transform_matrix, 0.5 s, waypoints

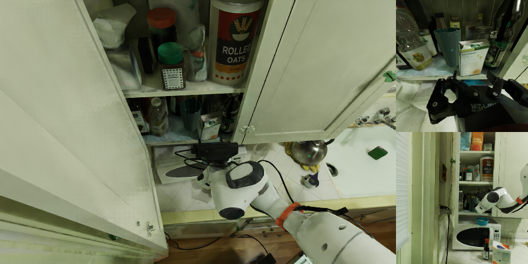R 656 -14 410, 86 -36 -35, -42 -91 -8, 88. Camera 312 252 1088, 49 -29 -82, -51 -86 1
matrix: 0.283 -0.416 0.864 0.656 -0.217 -0.906 -0.365 -0.014 0.934 -0.084 -0.347 0.410; gripper: 0.088

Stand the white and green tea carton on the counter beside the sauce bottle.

matrix: 0.288 -0.409 0.866 0.701 -0.226 -0.907 -0.354 -0.037 0.931 -0.094 -0.354 0.398
